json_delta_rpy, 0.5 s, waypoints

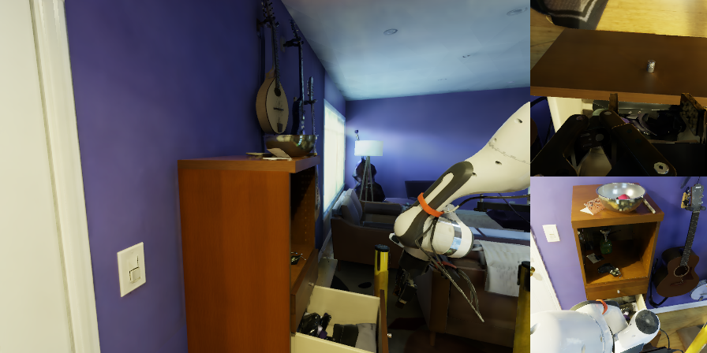R 390 -137 144, 26 9 -96, -42 91 -3, 60. Camera 142 705 643, 70 -70 -12, -71 -70 -2

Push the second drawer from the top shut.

{"arm": {"position": {"x": 6.1, "y": -2.2, "z": -80.1}, "rotation": {"roll": 2.0, "pitch": -2.6, "yaw": -2.0}}}
